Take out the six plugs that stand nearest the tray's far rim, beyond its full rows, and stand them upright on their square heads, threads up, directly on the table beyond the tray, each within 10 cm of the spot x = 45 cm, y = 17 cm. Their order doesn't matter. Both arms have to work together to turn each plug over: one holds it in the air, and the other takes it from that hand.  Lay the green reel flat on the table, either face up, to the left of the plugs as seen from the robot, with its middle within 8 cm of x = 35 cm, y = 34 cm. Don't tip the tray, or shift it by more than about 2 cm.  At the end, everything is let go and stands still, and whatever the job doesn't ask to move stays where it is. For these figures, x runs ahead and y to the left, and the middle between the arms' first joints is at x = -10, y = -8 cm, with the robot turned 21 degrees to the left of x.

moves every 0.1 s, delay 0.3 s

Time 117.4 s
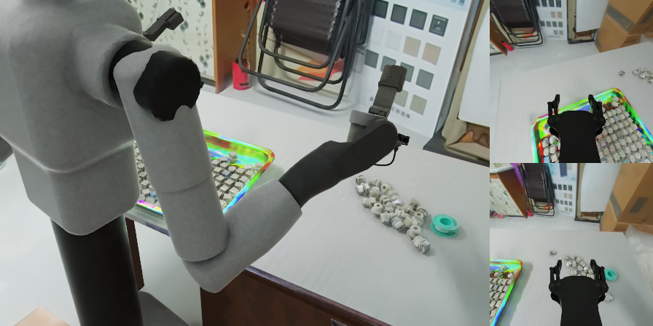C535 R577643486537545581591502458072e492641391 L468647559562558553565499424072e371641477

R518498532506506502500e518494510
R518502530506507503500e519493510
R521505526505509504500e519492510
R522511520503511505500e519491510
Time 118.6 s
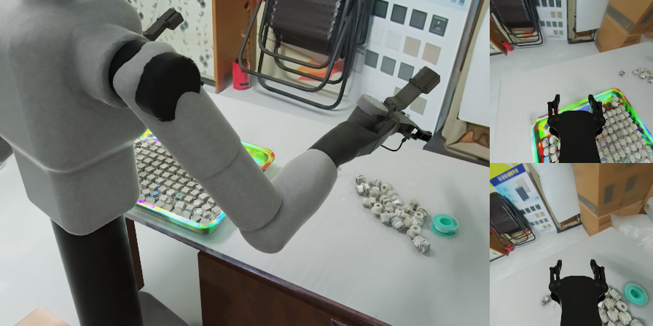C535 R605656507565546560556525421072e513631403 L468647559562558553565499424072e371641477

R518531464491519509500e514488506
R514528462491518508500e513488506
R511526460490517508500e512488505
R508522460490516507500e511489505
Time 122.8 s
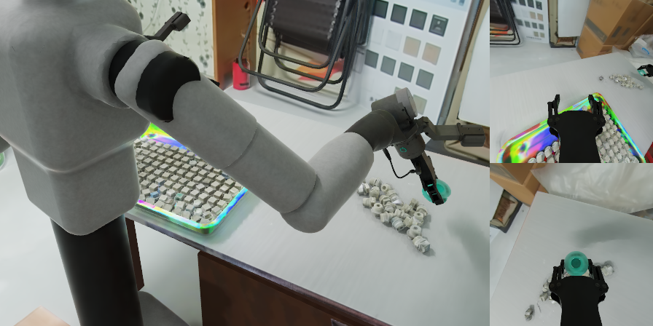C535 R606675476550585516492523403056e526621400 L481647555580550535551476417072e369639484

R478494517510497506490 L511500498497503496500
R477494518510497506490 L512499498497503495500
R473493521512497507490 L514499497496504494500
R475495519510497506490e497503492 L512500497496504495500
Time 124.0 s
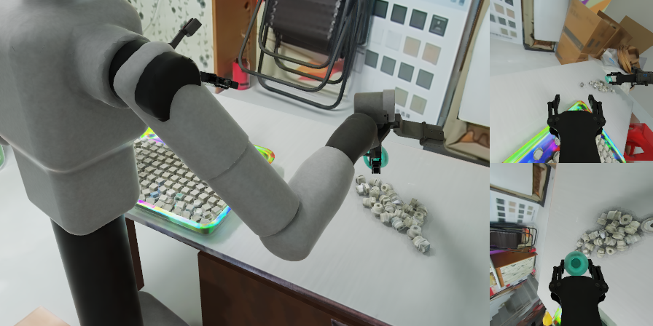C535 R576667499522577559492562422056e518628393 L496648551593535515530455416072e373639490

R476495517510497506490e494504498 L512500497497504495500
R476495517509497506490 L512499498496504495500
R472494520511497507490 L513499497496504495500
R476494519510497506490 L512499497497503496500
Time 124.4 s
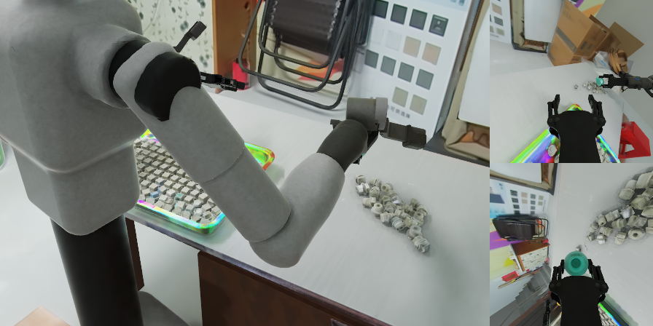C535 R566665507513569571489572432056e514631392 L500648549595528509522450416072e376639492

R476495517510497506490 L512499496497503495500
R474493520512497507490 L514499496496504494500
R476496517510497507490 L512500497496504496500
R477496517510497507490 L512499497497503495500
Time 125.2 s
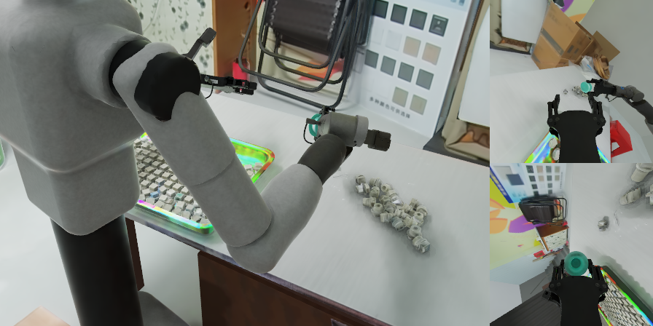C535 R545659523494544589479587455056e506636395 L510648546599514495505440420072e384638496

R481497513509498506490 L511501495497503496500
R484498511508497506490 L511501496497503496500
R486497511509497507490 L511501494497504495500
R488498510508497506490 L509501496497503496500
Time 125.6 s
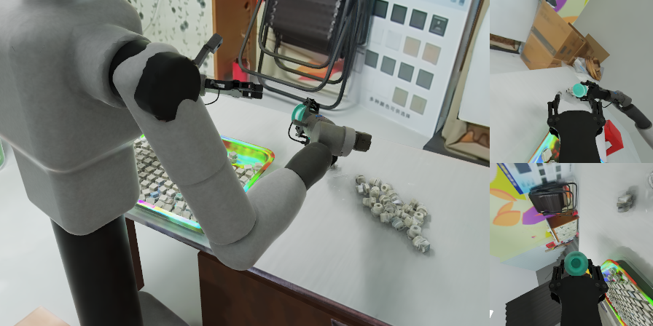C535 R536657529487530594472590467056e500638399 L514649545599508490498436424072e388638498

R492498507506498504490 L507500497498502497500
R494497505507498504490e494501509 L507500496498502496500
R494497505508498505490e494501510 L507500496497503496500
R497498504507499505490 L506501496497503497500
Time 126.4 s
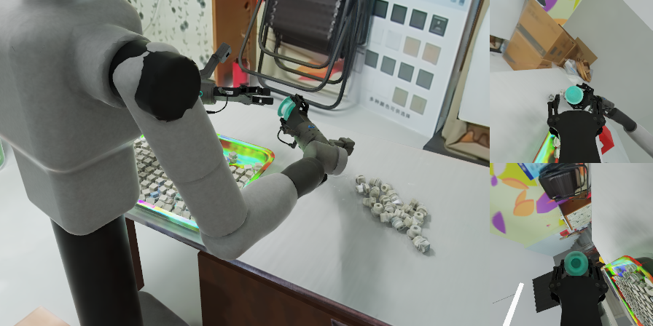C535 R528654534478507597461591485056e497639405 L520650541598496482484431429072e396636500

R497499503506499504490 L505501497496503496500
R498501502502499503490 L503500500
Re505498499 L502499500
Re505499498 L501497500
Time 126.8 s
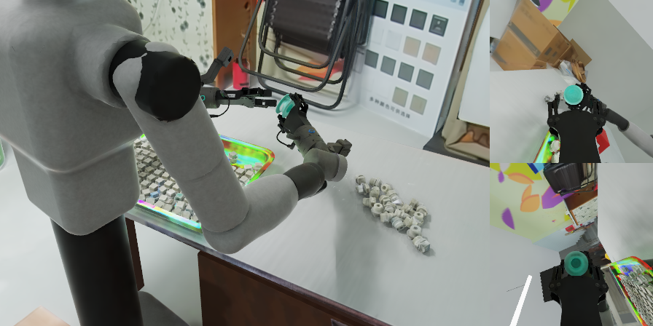C535 R527654535476497597457590492056e498638408 L521651540597490479478429433072e399635501

L501497499
L501498500
hold
hold
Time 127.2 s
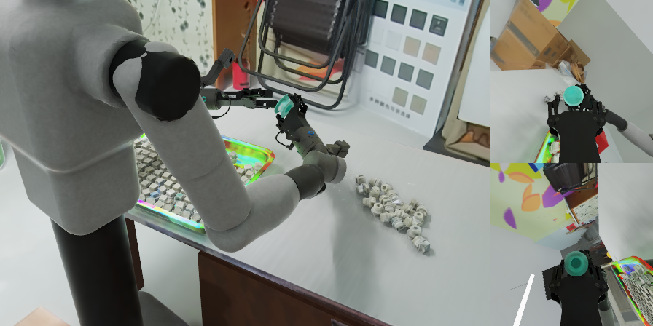C535 R527654535475497597456589491056e499638408 L521651540597489479477429433072e400635502

hold
L505500497
L509502495
L511504493
L511505494
L510505493
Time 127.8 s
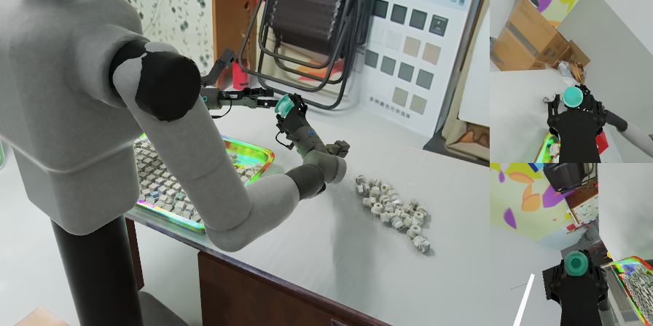C535 R527654535475497597456589492056e499638408 L523650539597488479477429433072e402635501

L510505493
L507504494
Re505499496 L505503496
Re505499496 L502502499501501501475
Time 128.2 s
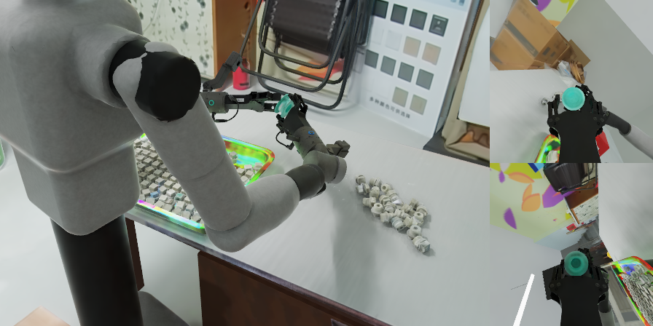C535 R527654535475497597456589492056e499638408 L527652536597488479477429433072e405635501

L501502500501501501475e500498505
L500501500500500500484
L500500499500500500491
L500500499500500500491
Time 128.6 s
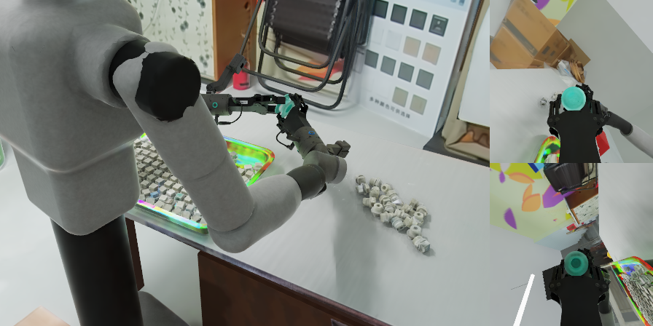C535 R527653535475496597456589492056e500637407 L529653535597489478477429433057e406634501

L500500499500500500491
R500501500500500499517
R501501499500500499517
R504501497500500500512 L494497504
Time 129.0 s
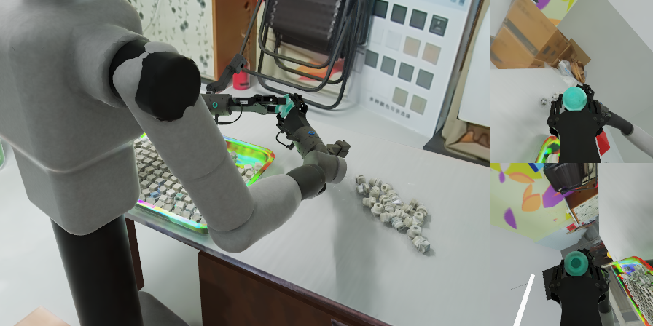C535 R527654535475497597456589492056e500637407 L529653535597489478477429433057e405634501

R507502495 L488496510
R507502494501500498500 L479496519503500503490
R508502494501501495500 L474497524505500506490
R506501496501501496500 L481499519504499504490
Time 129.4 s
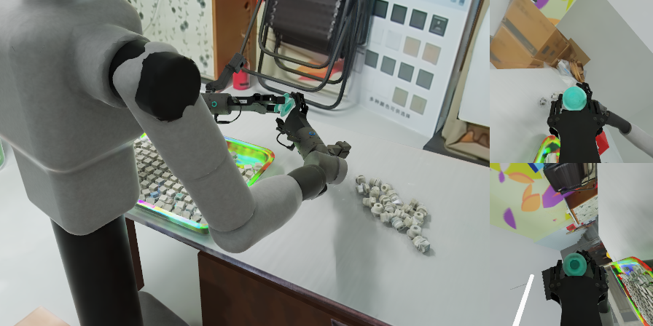C535 R528654535475497597456589491072e501637407 L527652536597489478477429433057e403634502

R505500496501501497500 L482504518506500506490
R504501496501500496500 L477509521509500510490
R504502496501500496500 L478506523509500509490
R504502496501500496463e510497493 L479508521508500509490
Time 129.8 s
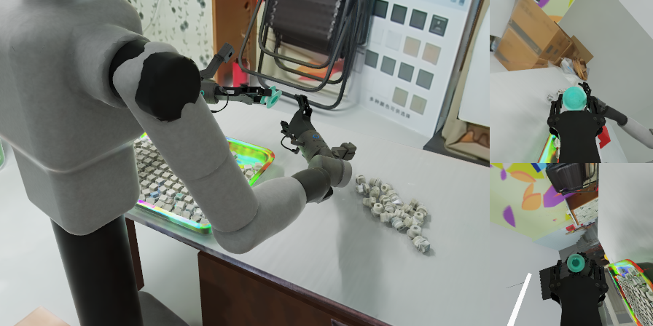C535 R530655533476497597461592493072e502637406 L518652543597498476481432429057e396633506

R505502495501501495463e511496491 L477512523509500510490
R504503496500500496475 L479510522509500509490
R502502496500500496493 L480510522508501509490
R504501495501500495500 L478511524509501510490
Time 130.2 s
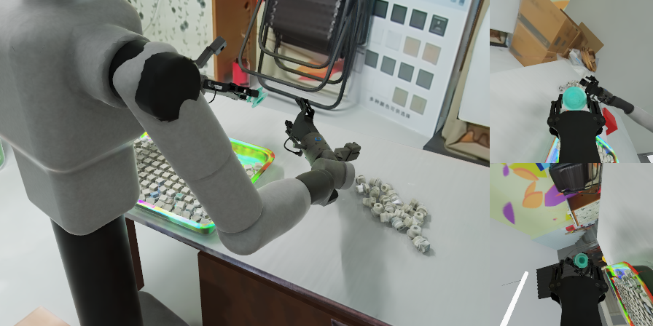C535 R533656531477497597467594495042e504636404 L509656552596515477491439421057e390630511

R503501495501500496500 L479511523509500509490
R503502496500500496500 L479511522509500509490
R504502495501501496500 L477512523509500510490
R503501496501501496500 L480509522508500509490
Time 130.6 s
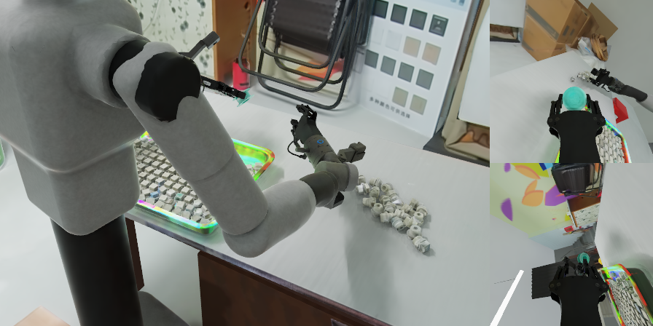C535 R534657530477498597473596495035e506635402 L500660560593530478497448415057e385626516

R502503495501500496500e508496493 L480511522508500509490
R503502494501500496500e509496493 L477514524509500510490
R503504495500500496500 L479512522508500509490
R502502495501500495500 L481515520509500510490
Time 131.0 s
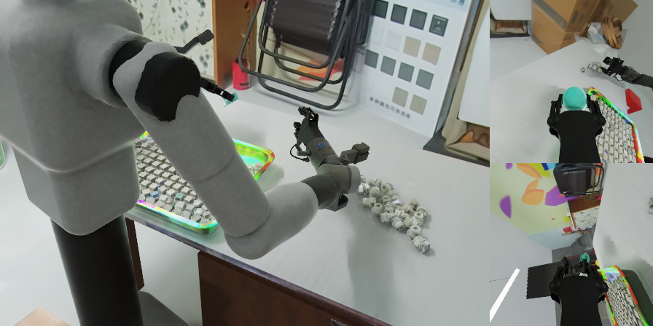C535 R535657528478498598478598497035e507635401 L492665568588545482502458409057e382622520

R502503494501500495500 L482519519510500511490
R502503495500500497500 L485516517508500509490
R501503495500500497500 L491515512508500508490
R501503494501501496500 L494515509508500508490
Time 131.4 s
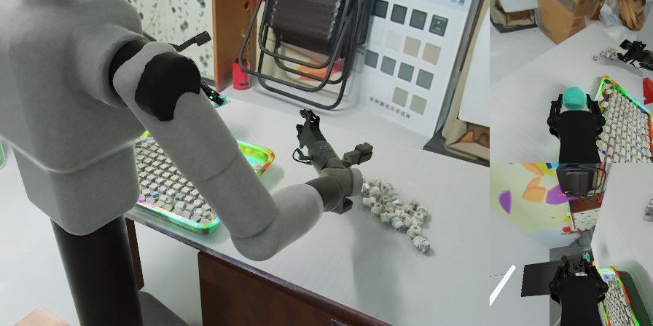C535 R537658526478498598485599498035e509634399 L483672575580559488507471405057e380619523

R500502495501501496500 L496513505507500508490
R498502496 L498508504505500506490
R499501496500500498500 L499506503505501506490
R499502496500500497500 L499506503507500507490
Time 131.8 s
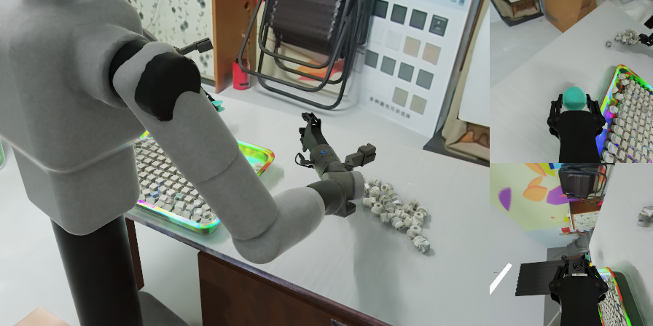C535 R538660524479499598490600499035e510634397 L480679578572569494510482402057e380618524

R498501496501500497500 L501504502506500506490
R498501496501500497500 L500505500505501505490
R498501497 L500504502504500504490
R498501496501500497500 L501503502505500504490
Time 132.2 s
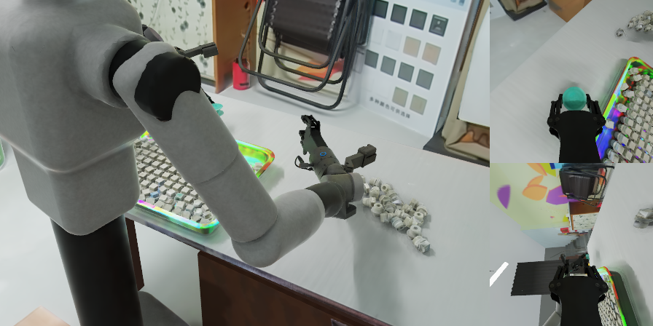C535 R537660523480499598494600499035e510634396 L480682579565576499510490401057e380618524

R498502495501500496500 L500503502506501506490
R498503495500500496500 L501503501505501505490
R498501497 L502500502503500502490
R498499499 L500499502
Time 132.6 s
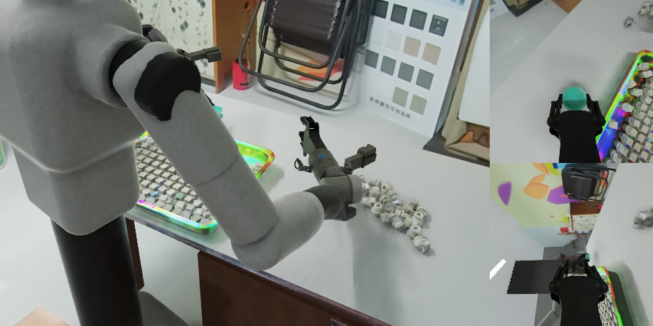C535 R537661522480499598498600500035e510634394 L480684579559581504510497401057e381618524

L500499502
L500499502
L499499503
L499499503
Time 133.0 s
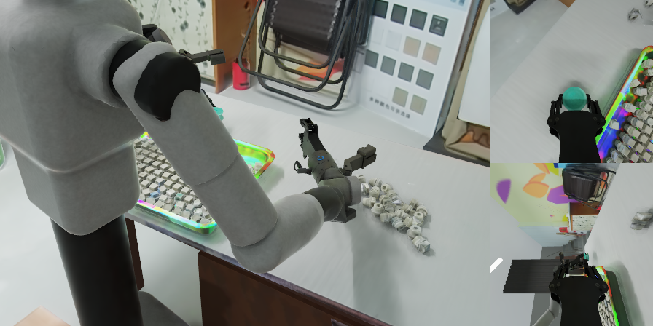C535 R537661521480500598501600500035e510634393 L480684579558582505510500400057e381618524

L499499502
L499499502
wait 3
L501506500
L501513499
L500517498
L499519497
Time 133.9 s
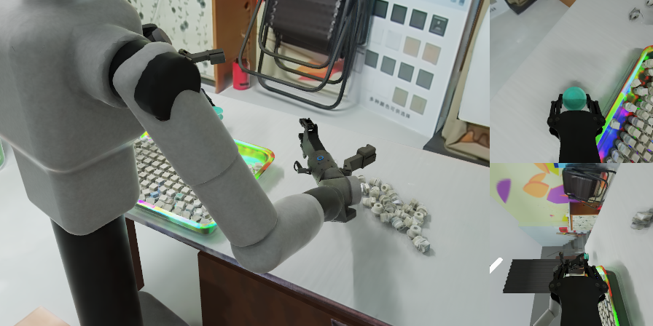C535 R537661521480500598501600500035e510634393 L480685579558581506510500401057e381618524

L499519497
L499519497
L499515497
L499510497
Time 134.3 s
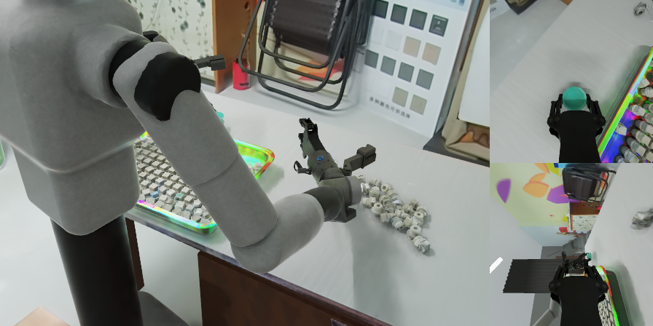C535 R537661521480500598501600500035e510634393 L480691579558581506510501401057e383619523

L499505498500501501514
L499503498500501501514
L500493498499500500511
L500485499
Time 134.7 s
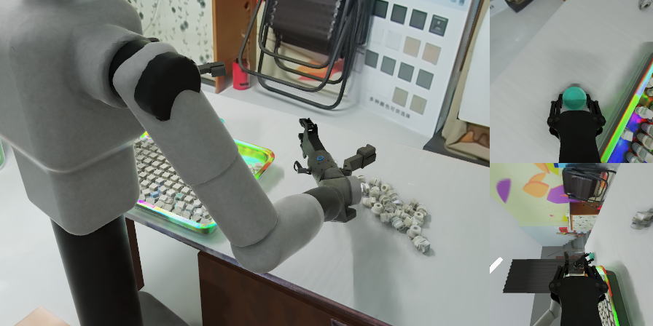C535 R537661521480500598501600500035e510634393 L480694579557582506510501400059e384620523

L501472499500501500500
L501464499500502500500
L507455491500503500460
L511452482500503501460
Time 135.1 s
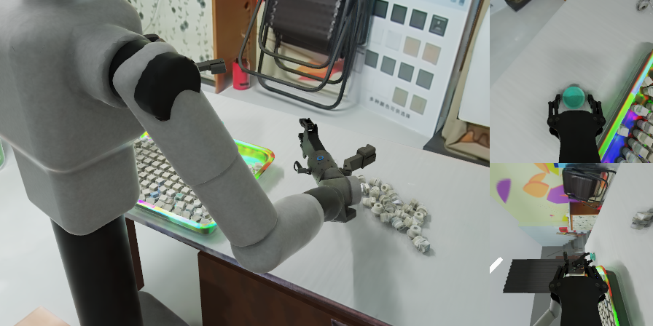C535 R537661521480500598501600500035e510634393 L480689579556582505509500400070e382618524

L517467473500503500467
L517484469501503500485
L517494465500503500495
L518498464
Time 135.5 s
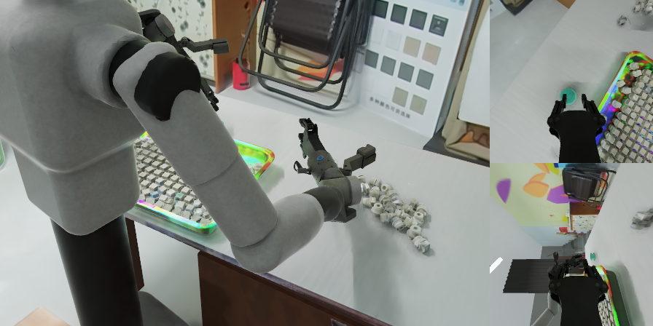C535 R537661521480500598501600500035e510634393 L483672573556583504506501400029e380616526

L517501463499502500500
L517503463499503501500
L511502476
L511503476
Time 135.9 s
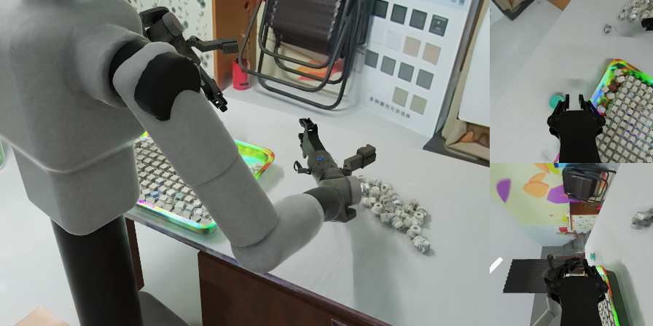C535 R537661521480500598501600500035e510634393 L490670560555583503504501400024e381618524

L513504471499501501500
L517503463499503500500
L510502477
L510503476499502501500
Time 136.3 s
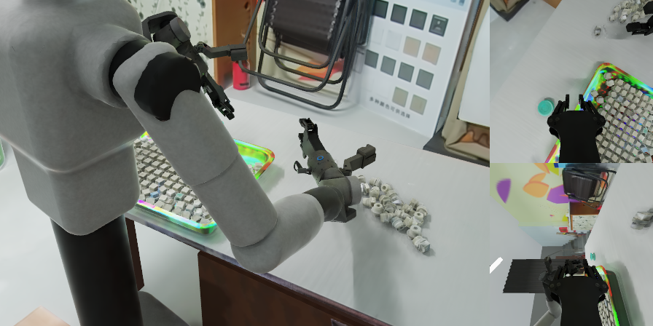C535 R537661521480500598501600500035e510634393 L495671550554584502502501400024e385621521

L513503471
L518502462499502500500
L511503476
L510504477499502501500e508502497
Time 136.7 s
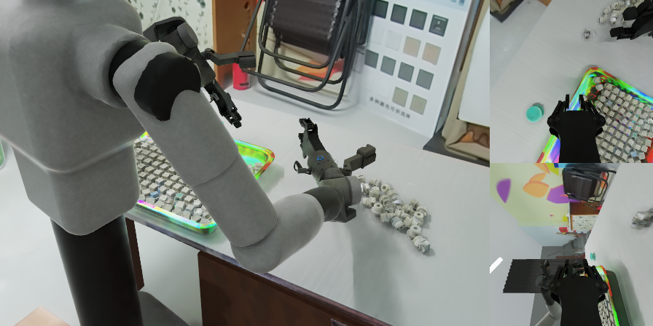C535 R537661521480500598501600500035e510634393 L501671540554584501500501400024e388624518

L511505475500502502500e511502497
L512504473500503501500
L510506479
L507508483499502501500
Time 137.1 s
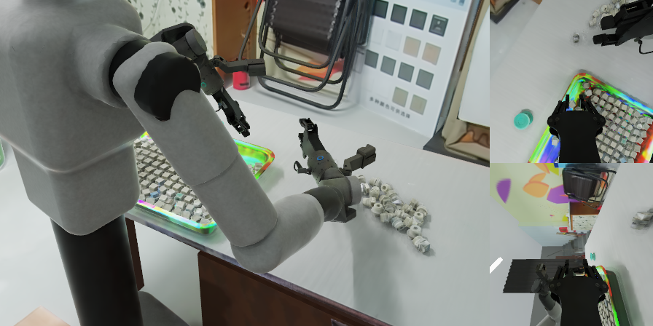C535 R537661521480500598501600500035e510634393 L505673530553585500498501400024e393627515

L505510485
L504507490
L502508494500502501500
L500510495e500496505
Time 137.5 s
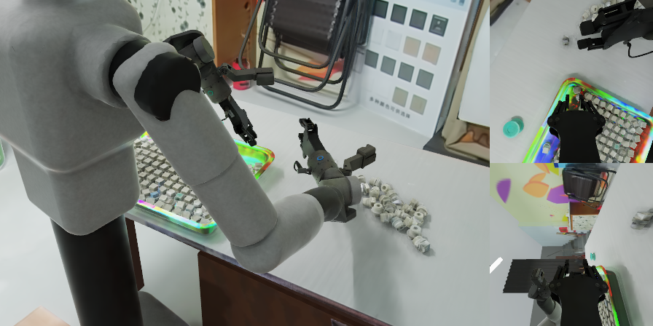C535 R537661521480500598501600500035e510634393 L509674524552585498496501400024e396628514

L500509497
L500507499500501501500
L500508499499502501500
L500508499499503501500
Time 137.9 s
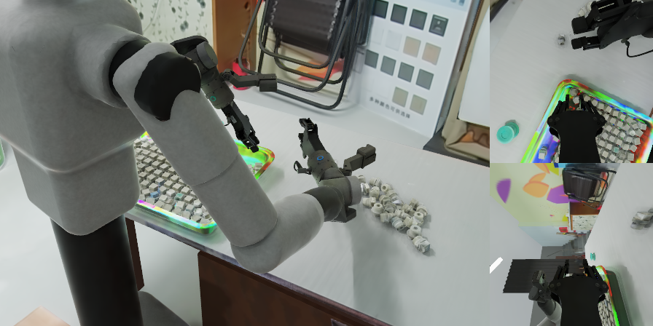C535 R537661521480500598501600500035e510634393 L510677522552586498494501400024e397628514

L499506500
L499503500
hold
L499502499
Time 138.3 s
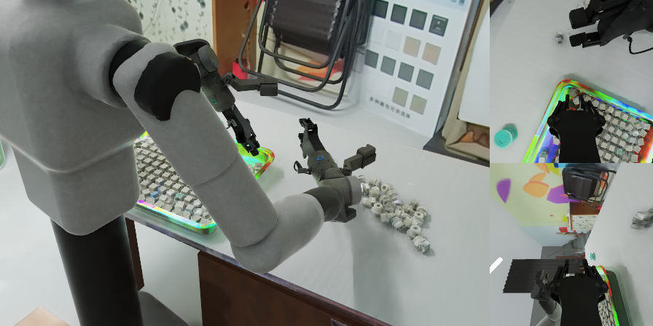C535 R537661521480500598501600500035e510634393 L510679522551586496491500400024e397627515

L499502499
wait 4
L502506498500502500500
L505511498500505500500
L504514500501505501500
L503513502501505501500
L502514500500505500500
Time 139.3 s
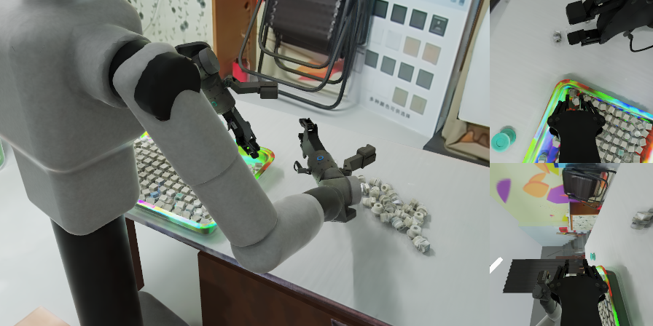C535 R537661521480500598501600500035e510634393 L511682520550586493488499401024e398626516

L502514502501504500500
L500511502
L501505501
L501501500500500500485
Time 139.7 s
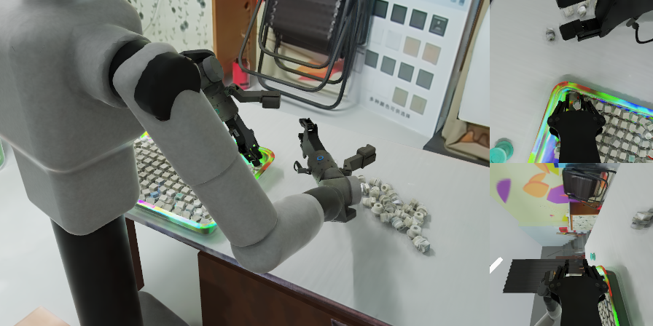C535 R537661521480500598501600500035e510634393 L511689521549586490481500402024e399625517

L501500500500500500485
L501499500500500500491
L501499500500500499492
L501499500501500499492
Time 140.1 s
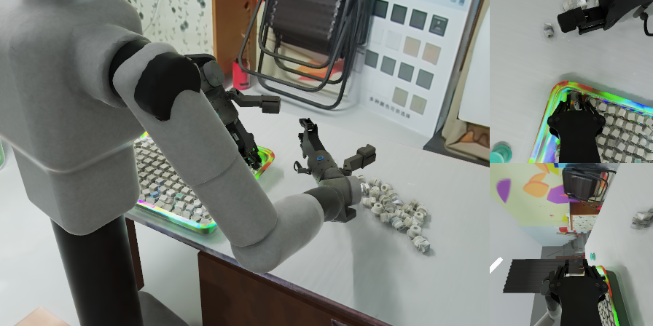C535 R537661521480500598501600500035e510634393 L511690521549587490481500402018e400624517

L501500500501500500492
R499500501 L500492500e500495506
R498500502 L500485500
R497501503 L500475503497498498490
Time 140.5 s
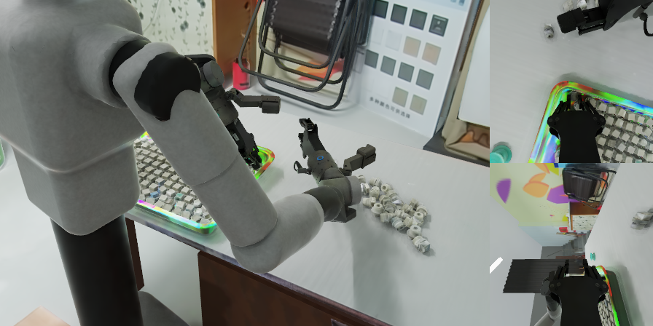C535 R537661521480500598501600500035e509634393 L511690521549586490481500402018e399624517

R496501504 L499469501492496496490
R496501504 L499470503488493495490
R496500504 L499474502485492494490
R496500504 L500482503485491494490
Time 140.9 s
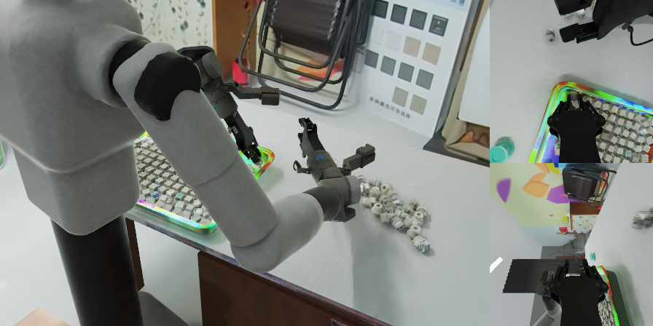C535 R536661522480500598501600500035e509634393 L511681521551585487483495402018e398623519

R496500504500501501500 L500487504485491495490
R496501504 L499490503484491495490
R496500503 L500491504484491494490
R497499503 L501492504484491494490e491504496
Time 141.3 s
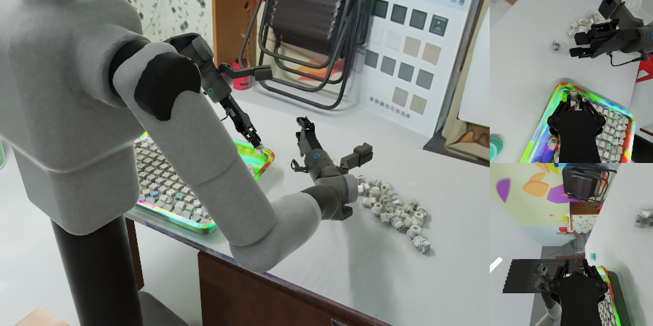C535 R535661523481500598500600500035e509634394 L511673521560576475494474404018e394625517

R497500504 L501492505484491495490e492503497
R497500504500501500500 L499494509486491496490
R497500504 L501493508485491495490
R496500503 L502494508485491495490
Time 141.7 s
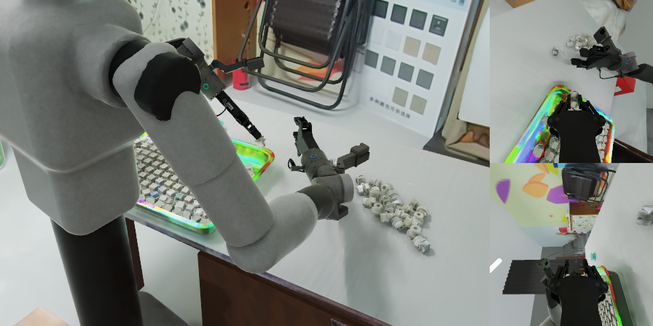C535 R533661524481500598500600500035e508635394 L511668523570563466502451413018e391628514

R497499504 L502495509485491495490
R496500504500501500500 L503496509484491495490
R496500504 L503497510484491495490e498504495
R496500503 L503498511484490495490e498503496
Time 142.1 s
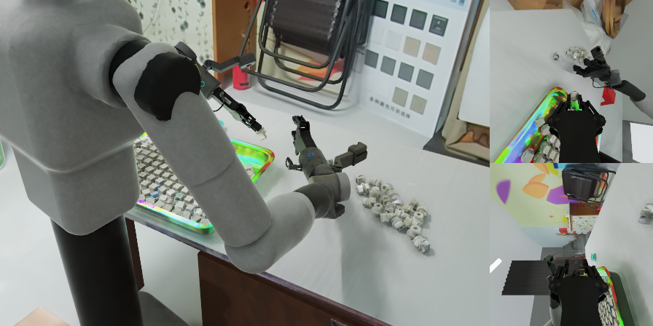C535 R532661525482500598500600500035e507635394 L512665526579550463508433426018e390630512

R496500504 L502501512485491496490
R496500504500501500500 L503501510485491495490
R496501504 L504499510484491494490
R496501504 L503500510484491495490
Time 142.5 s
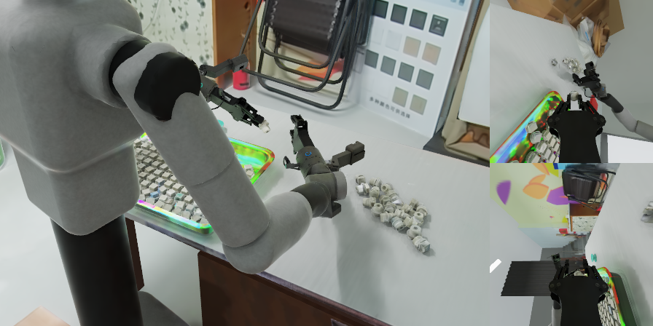C535 R531661526483500598500600500035e506636395 L513663530587534464510417445018e391632508

R496500504 L504500511484491495490
R496500503 L506500509484491495490
R496500503500501500500 L506500508485491496490
R497501503 L504501505491495498490e500501497
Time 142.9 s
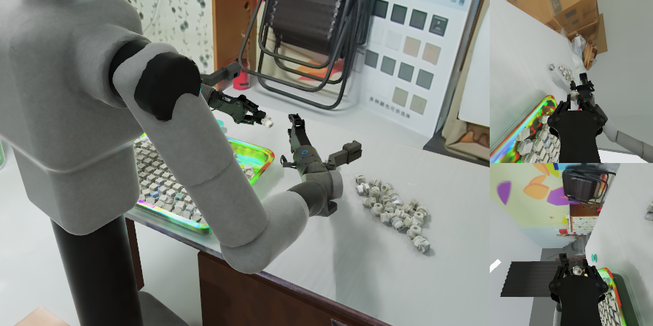C535 R530661527483500599500600500035e505636395 L515662534593518469508406467017e393634504

R497500503 L503501501492496497490e499501498
R498500503 L504502500492495498490
R498500503 L506502498491495498490
R498500502 L504501499494496498490
